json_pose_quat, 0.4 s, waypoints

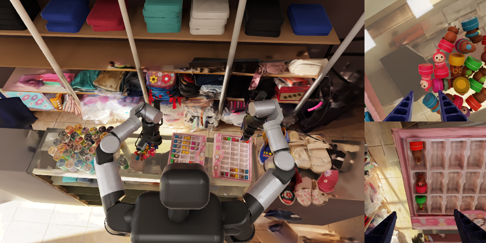R 480 -343 121, 7 7 -100, -99 15 -6, 69. L 420 163 65, -26 7 -96, 49 87 -7, 31. Camera -134 -30 1221, 54 2 -84, 1 -100 -1
{"right": {"position": [0.480, -0.343, 0.121], "rotation": [0.050, -0.651, 0.758, 0.005], "gripper": 0.069}, "left": {"position": [0.420, 0.163, 0.065], "rotation": [0.137, -0.257, -0.957, -0.001], "gripper": 0.031}}

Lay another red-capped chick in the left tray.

{"right": {"position": [0.481, -0.343, 0.121], "rotation": [0.049, -0.651, 0.758, 0.005], "gripper": 0.070}, "left": {"position": [0.403, 0.162, 0.018], "rotation": [0.136, -0.257, -0.957, -0.001], "gripper": 0.032}}
